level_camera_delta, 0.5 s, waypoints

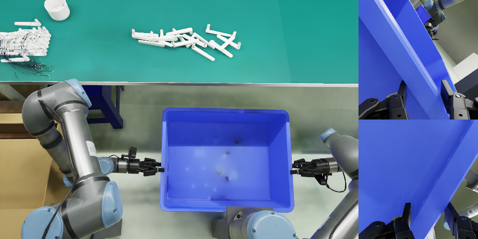R 585 1373 257, -99 15 -9, -5 -74 -67, 45. L -62 1371 265, 99 11 -1, 8 -74 -67, 45. Camera 1694, 2 93 36, 100 -2 0

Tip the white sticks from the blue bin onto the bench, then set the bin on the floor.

R498518501485500501478 L500517503485500500479
